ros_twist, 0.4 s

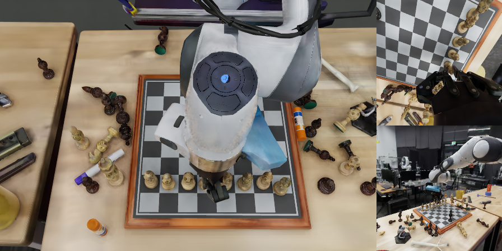R 663 -71 65, 0 -1 -100, 95 31 -1, 21. Camera 862 -104 693, -45 0 -89, 0 100 -1

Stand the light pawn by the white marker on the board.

twist: {linear: {x: 0.000, y: 0.000, z: 0.001}, angular: {x: 0.00, y: 0.00, z: 0.00}}
gripper: {position: 0.000}
